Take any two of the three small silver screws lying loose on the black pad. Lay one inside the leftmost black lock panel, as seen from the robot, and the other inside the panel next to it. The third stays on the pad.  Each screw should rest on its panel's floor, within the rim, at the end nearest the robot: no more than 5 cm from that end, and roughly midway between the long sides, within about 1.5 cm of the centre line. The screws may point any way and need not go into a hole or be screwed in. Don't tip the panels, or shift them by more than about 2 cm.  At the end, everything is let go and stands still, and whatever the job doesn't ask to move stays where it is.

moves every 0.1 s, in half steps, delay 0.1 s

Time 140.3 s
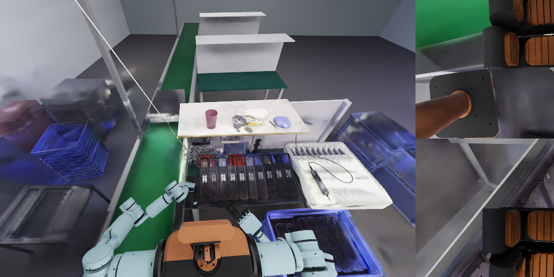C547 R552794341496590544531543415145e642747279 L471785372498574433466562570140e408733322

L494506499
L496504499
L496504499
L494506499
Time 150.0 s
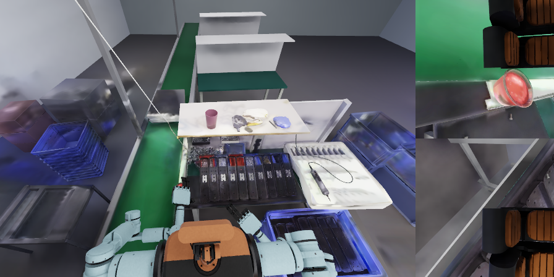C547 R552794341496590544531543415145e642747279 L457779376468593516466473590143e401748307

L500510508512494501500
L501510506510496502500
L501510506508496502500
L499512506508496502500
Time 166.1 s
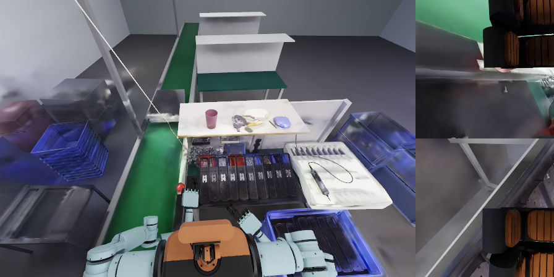C547 R552794341496590544531543415145e642747279 L470793383467589532471458586144e424749301

hold
hold
L500502500
L500504500
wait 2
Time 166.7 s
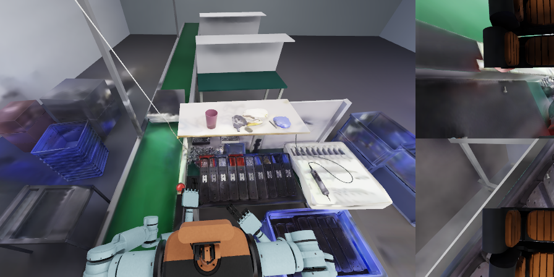C547 R552794341496590544531543415145e642747279 L470793383467588533471457586144e424749301

hold
hold
L500502500
hold
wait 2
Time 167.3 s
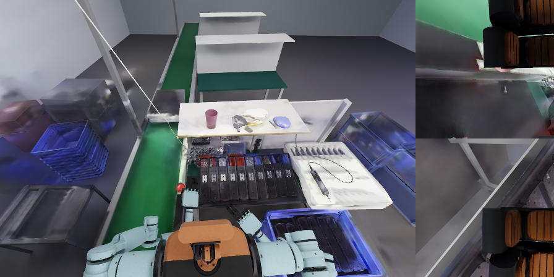C547 R552794341496590544531543415145e642747279 L470793383466588533471457586144e424749300

hold
hold
L500504500
L500504500
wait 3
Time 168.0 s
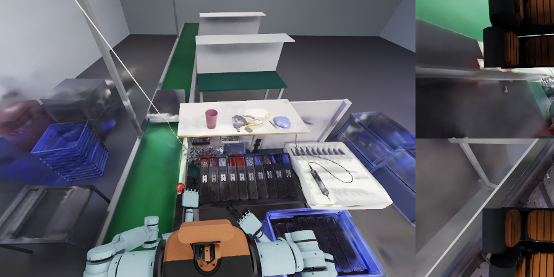C547 R552794341496590544531543415145e642747279 L470794383467588533471457586144e425749300

hold
L500502500
L500504500
hold
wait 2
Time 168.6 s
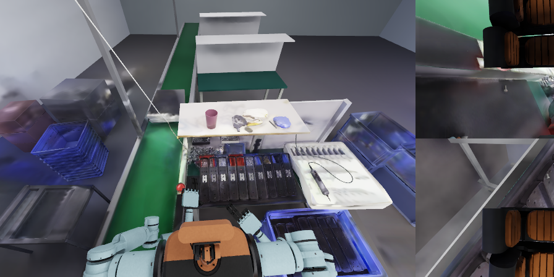C547 R552794341496590544531543415145e642747279 L470794383467588533471457586143e425749300

hold
L497500497
L493498496
L493498503
L493500511
L499500514500516500500
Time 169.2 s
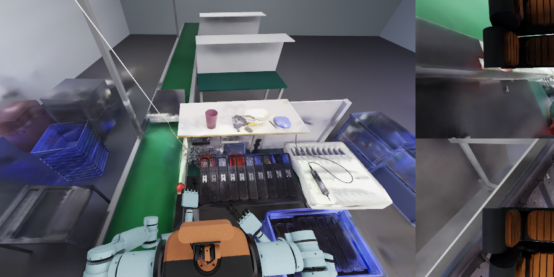C547 R552794341496590544531543415145e642747279 L470794383468589533471458586144e421749302

L503498515500530500500
L498500516500532502500
L500498516501532502500
L500498516502532500500
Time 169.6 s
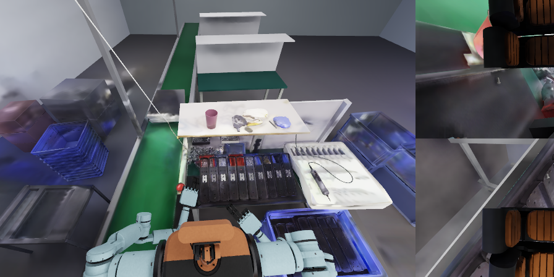C547 R552794341496590544531543415145e642747279 L471794386477589539493458591144e409748307

L501500515501532502500
L503498515501532502500
L505498515502532500500
L505498515501532502500
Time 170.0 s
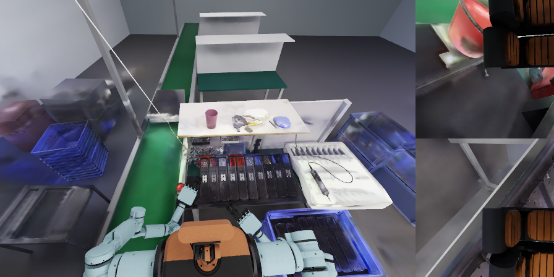C547 R552794341496590544531543415145e642747279 L473794389489589544515458590144e401744313

L505500514501532502500
L507498514501532502500
L509496512503532503500
L507498512503530503500
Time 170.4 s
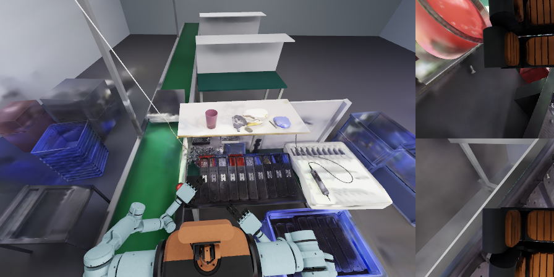C547 R552794341496590544531543415145e642747279 L474794391500589545537458583144e400740316

L510500511503530503500
L506498510503518503500
L504500507503516503500
L510500502500522500500
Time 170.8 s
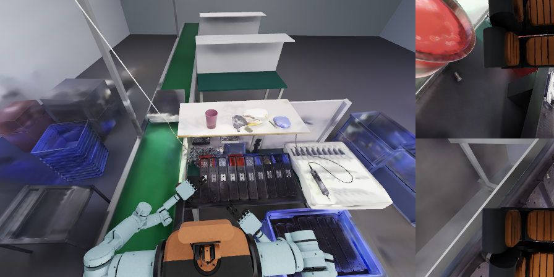C547 R552794341496590544531543415145e642747279 L475794394508589545551458575144e406740317

L507498504503516507500
L510498502504514501500
L502500499503508497500
L504500493503506497500
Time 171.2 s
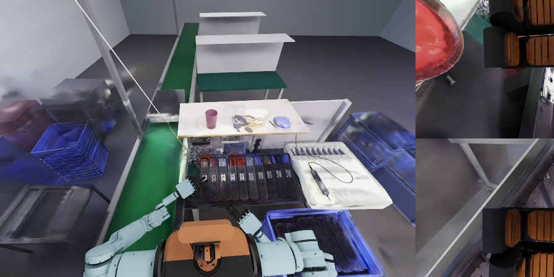C547 R552794341496590544531543415145e642747279 L476793394510589545558458570144e411741316

L499492487
L493486486
L494486492e463434555
L500476502e477454538
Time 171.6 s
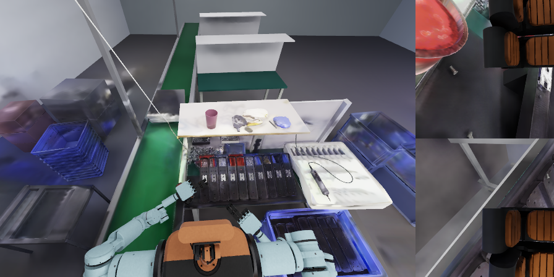C547 R552794341496590544531543415145e642747279 L475791392511588546558456568144e408738319

L500494498
L500496498
L500498502
L500500502
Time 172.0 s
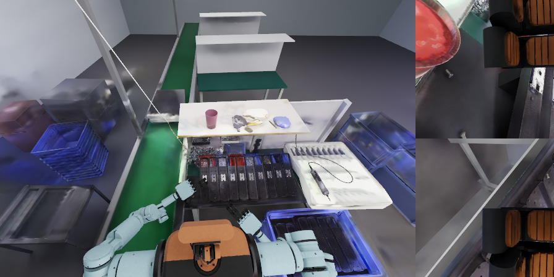C547 R552794341496590544531543415145e642747279 L476790391512588546559457568144e406734323

hold
hold
hold
L501488496492490500465
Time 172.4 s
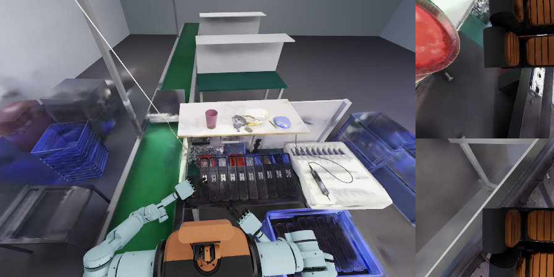C547 R552794341496590544531543415145e642747279 L476790391512588546559457568144e405731324

L500478490486480499465
L505478487486486497500
L505480489484484496500
L500480490482476498500
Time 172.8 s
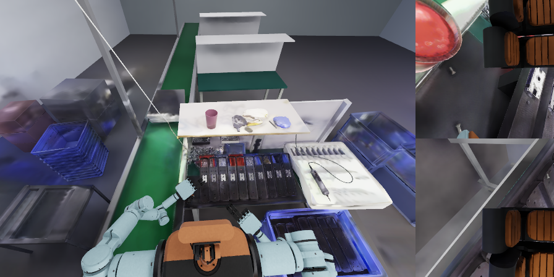C547 R552794341496590544531543415145e642747279 L476787388506592538549464580106e402722329

L503480488480474497500
L503482486481474495500
L506484485481476495500
L503486486481476495500
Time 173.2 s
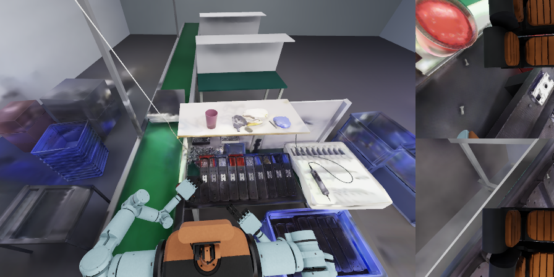C547 R552794341496590544531543415145e642747279 L476784386501596526533475591107e400716331

L503490486480474497500e492498498
L505492487480474497500e491506496
L503492486481474494500
L501494486481474495500
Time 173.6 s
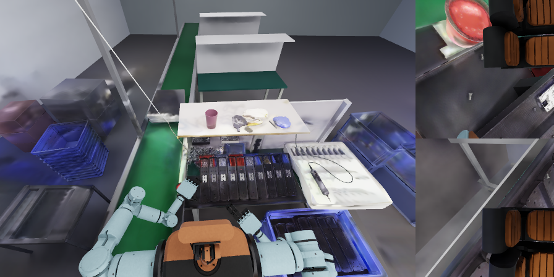C547 R552794341496590544531543415145e642747279 L476782383499599510510490599107e400714331

L505496487480474497500
L505498487482474498500e506522491
L506500485482474496500e505532487
L504502484481474495500
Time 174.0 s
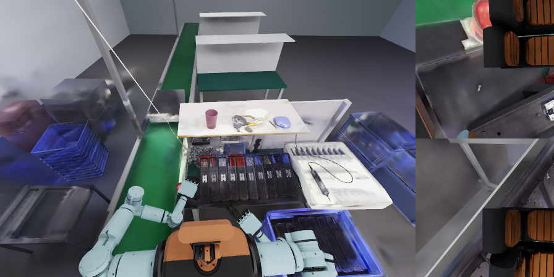C547 R552794341496590544531543415145e642747279 L477781380500600496490503599107e404716331

L506504485480474497500
L505504487481474495500e522528487
L505506487481474495500e520534484
L503510486481472495500
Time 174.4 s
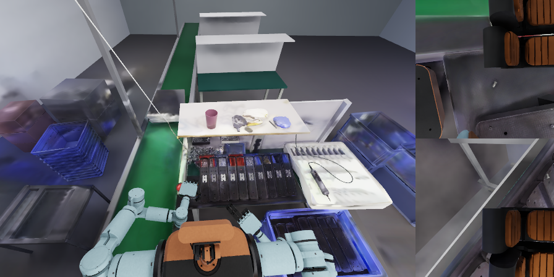C547 R552794341496590544531543415145e642747279 L477782377504598482471518594107e409721328

L501512488482474498500
L506512485482478498500
L504508491488486497500e518520486
L504506493492488498500e514522485
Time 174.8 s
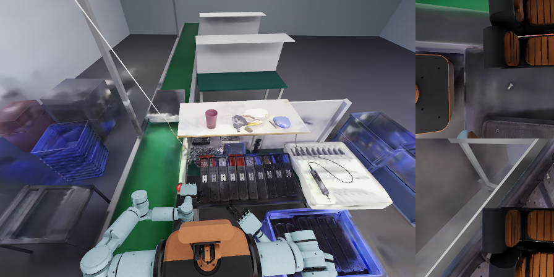C547 R552794341496590544531543415145e642747279 L478783375509595472457529585107e415724326

L500512490488484497500
L500512492488484499500
L501508494492488500500
L503506495494492499500
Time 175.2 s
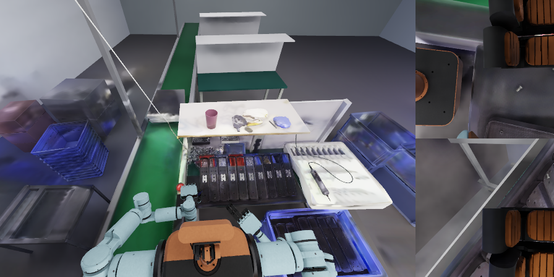C547 R552794341496590544531543415145e642747279 L477785374512593466449535578107e418726324

L501508496494492499500
L501510496494492499500
L501508496496494499500e509514490
L501506496496494499500e507514489
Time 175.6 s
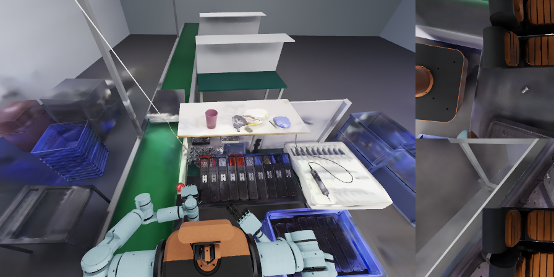C547 R552794341496590544531543415145e642747279 L478787373515592463444539574107e421727323

L501508496496494499500
L499506498496496501500
L499506496496496499500
L500506498498496500500
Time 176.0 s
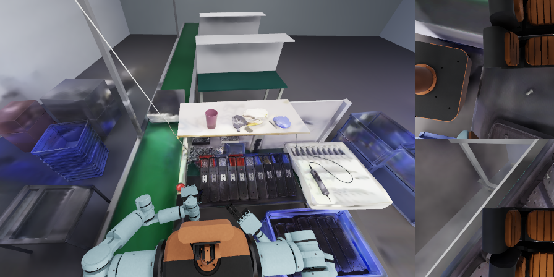C547 R552794341496590544531543415145e642747279 L478788372517591461442541570107e422728322

L500504498
L500504498
L500506500
L500506500
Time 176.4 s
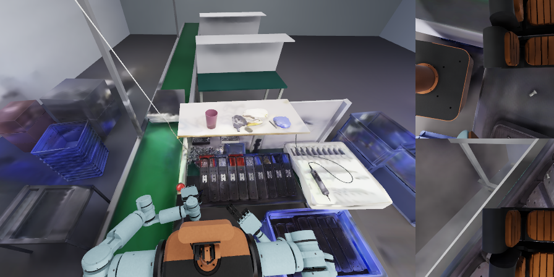C547 R552794341496590544531543415145e642747279 L478789372517590461441541569107e423728321

L498506500
L498506500
L500506500
L500504500
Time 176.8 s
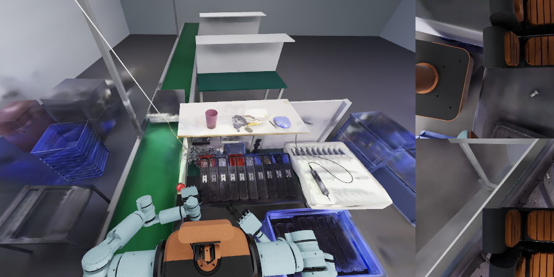C547 R552794341496590544531543415145e642747279 L478790372517590461441542569107e423729321

L500504500
hold
hold
hold
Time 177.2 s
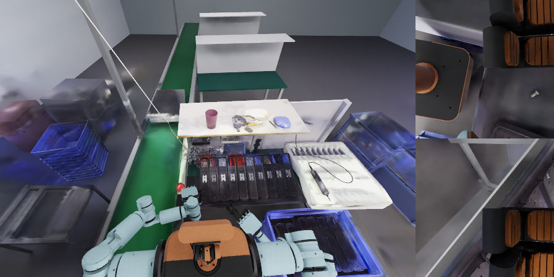C547 R552794341496590544531543415145e642747279 L478790372517590460441542569107e423729321

hold
L498506500
L498510500
L498510500
L500508500
L500508500
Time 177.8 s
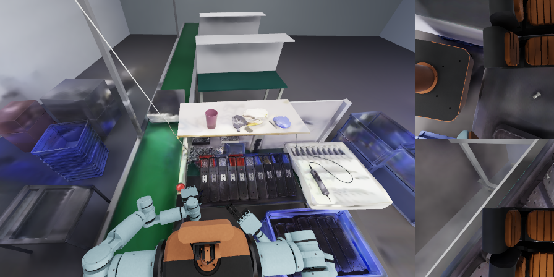C547 R552794341496590544531543415145e642747279 L478792372517590461441542569107e423730320

L500508500
L500506500
L498504500
L498504500
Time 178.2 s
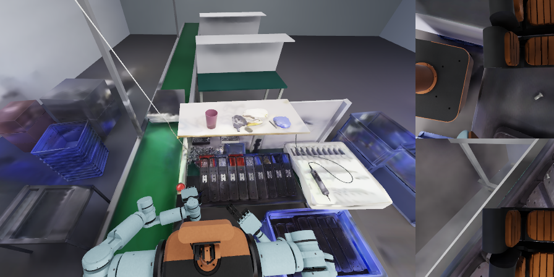C547 R552794341496590544531543415145e642747279 L478794372517590460441542569107e423730320

L500504500
L500504500
L500506500
L500506500
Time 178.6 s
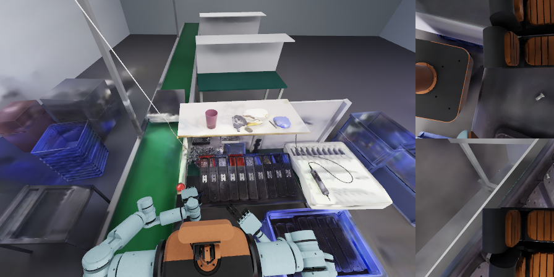C547 R552794341496590544531543415145e642747279 L477795372517590461441542569107e423730320

L500504500
L500504500
L500504500
L498504500
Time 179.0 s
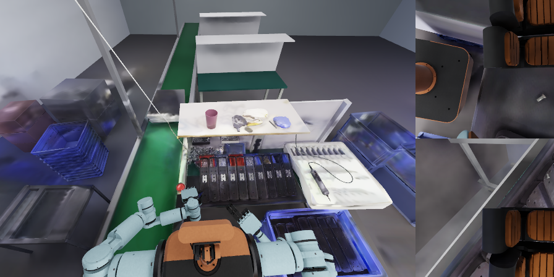C547 R552794341496590544531543415145e642747279 L478795372517590461441542569107e423731320

L498506500
L500504500
hold
Le499508494
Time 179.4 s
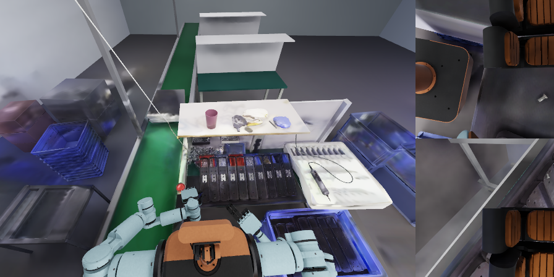C547 R552794341496590544531543415145e642747279 L478796372518590461441542569107e423731319

Le499508494
hold
hold
hold
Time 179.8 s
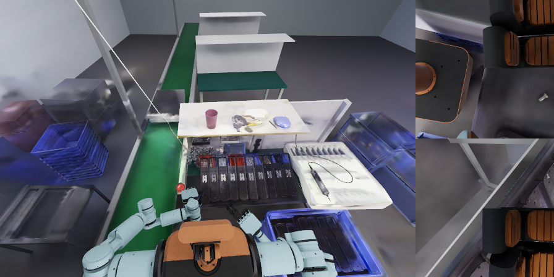C547 R552794341496590544531543415145e642747279 L478796372517590461441541569107e424732319

hold
L500502500
L500504500
hold
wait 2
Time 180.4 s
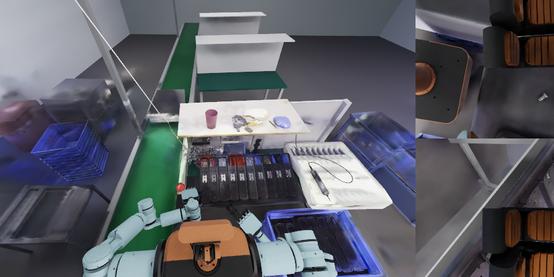C547 R552794341496590544531543415145e642747279 L478796372517591461441541570107e423732319

hold
L496496493
L491492484
L495494485
L501498488
L495500485498514500500
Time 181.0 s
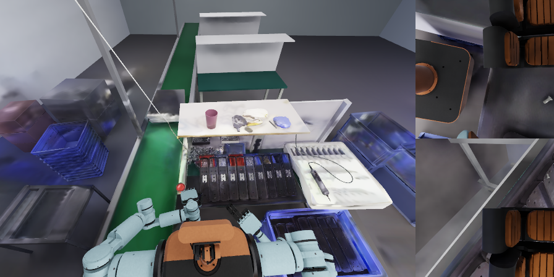C547 R552794341496590544531543415145e642747279 L477795369517590461441542570107e420733319

L488500483500528500500
L483498486502530500500
L481500485500530500500
L487500493500518500500
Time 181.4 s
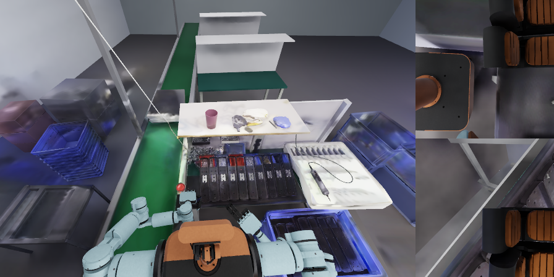C547 R552794341496590544531543415145e642747279 L475796364509590457458543580109e410733321

L487500495500516500500
L486500491500524500500
L487500495502518500500
L487500495500518500500
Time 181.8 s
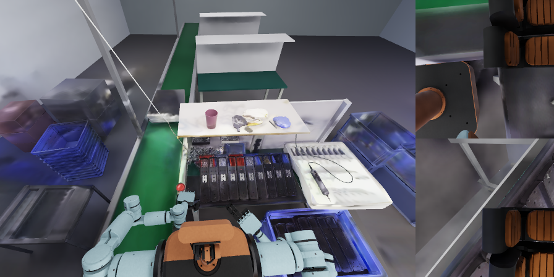C547 R552794341496590544531543415145e642747279 L472796363503590457470542586109e401731323

L487500493500522500500
L487498495502520500500
L490500498500510500500
L492500498500510500500
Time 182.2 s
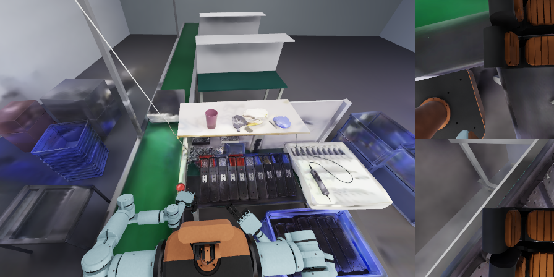C547 R552794341496590544531543415145e642747279 L470796362497590457481542589109e393729324

L493500496500516500500
L490500498500514500500e471500493
L490500498502512500500e473502492
L495500497500508500500
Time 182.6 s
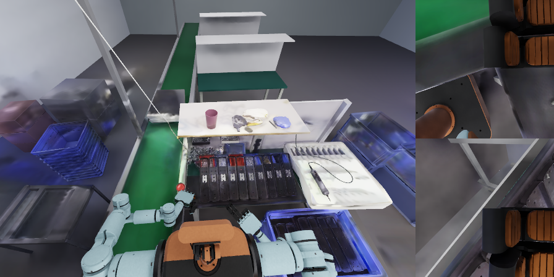C547 R552794341496590544531543415145e642747279 L469796361493590457491542590110e388727324

L494498501500508500500
L494500499500510500500
L492500498500510500500
L494500499500510500500e479504491
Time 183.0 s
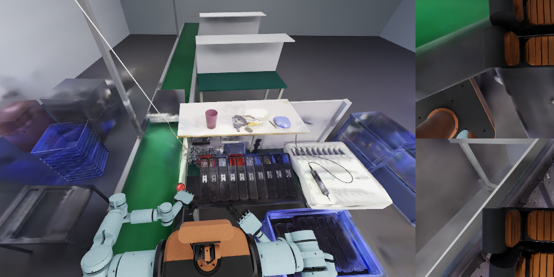C547 R552794341496590544531543415145e642747279 L468796360490590458498542591110e385726323

L494500501500508500500e482508490
L494500499500506500500
L494500499502506500500
L496500499500508500500
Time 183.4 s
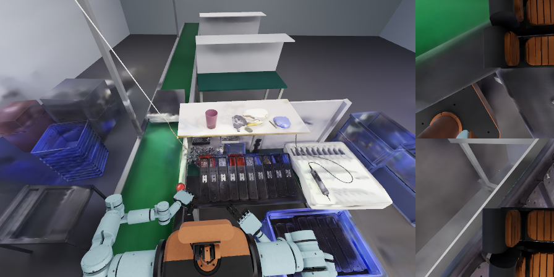C547 R552794341496590544531543415145e642747279 L467796360487590459503542591110e381726322

L494500499500508502500
L496500501500508500500e485502492
L496500501500510500500e482504490
L494500499500508500500
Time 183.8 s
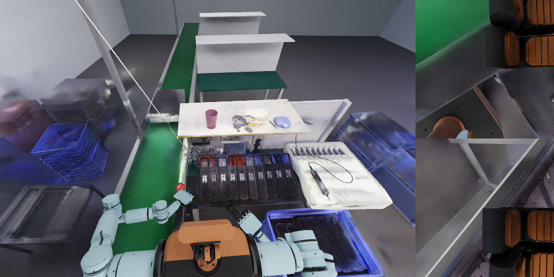C547 R552794341496590544531543415145e642747279 L466795360483590460509542590110e379725322

L494500499500508500500
L494500499500508500500
L496500501
hold
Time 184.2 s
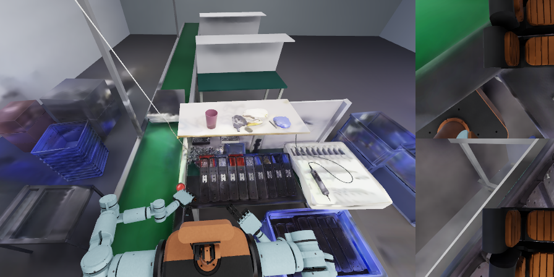C547 R552794341496590544531543415145e642747279 L465796359482590461515542590110e376724321

Le495508495
Le495508495
hold
hold
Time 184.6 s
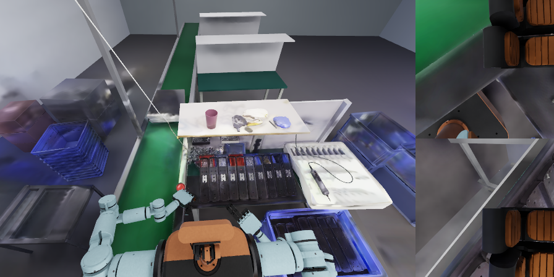C547 R552794341496590544531543415145e642747279 L465796360481590461515542590110e376725321

hold
L503498505
L506496510
L512494509500488500500
L515492508500474500500
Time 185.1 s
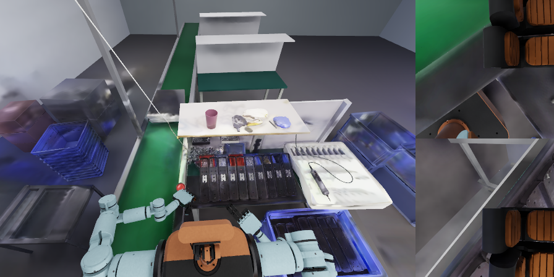C547 R552794341496590544531543415145e642747279 L465795361482590461512542590109e377725321

L519494498500470500500
L518500492500468500500e547546484
L521500490500470498500e551544483
L519502490499470498500
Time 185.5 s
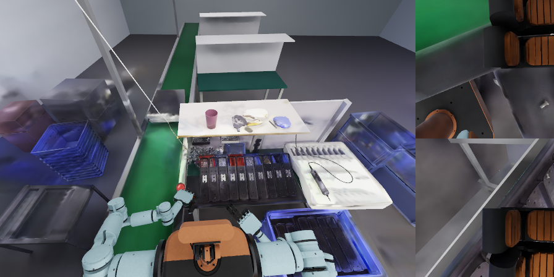C547 R552794341496590544531543415145e642747279 L468794361493590458488541590109e388733319

L518504492498470500500
L518504494498470501500
L519504496498470500500
L521504497500470500500
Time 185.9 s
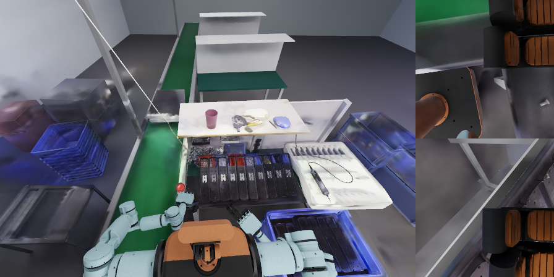C547 R552794341496590544531543415145e642747279 L472795360503590457467542585109e401739316

L519506496500470500500
L521506497498470500500
L512506491498482500500
L506502483
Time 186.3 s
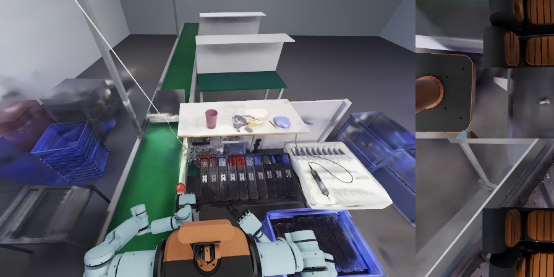C547 R552794341496590544531543415145e642747279 L477795360512590458452542577109e411742314

L493502484500514500500
L485502486500528500500
L478502489500530502500
L479500493500528502500
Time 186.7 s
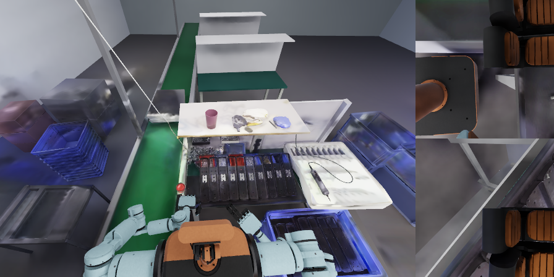C547 R552794341496590544531543415145e642747279 L474796356506590457465542584109e405742314

L486500497500514500500
L486500497500514500500
L487500495500522500500
L486498497500516500500
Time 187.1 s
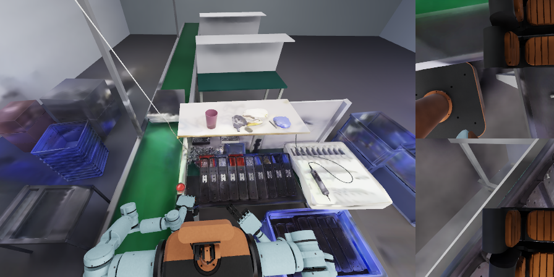C547 R552794341496590544531543415145e642747279 L472796355499590457478542588109e396739316

L486500497500516500500
L488500497500520500500
L486500499500518502500
L490500500500510502500
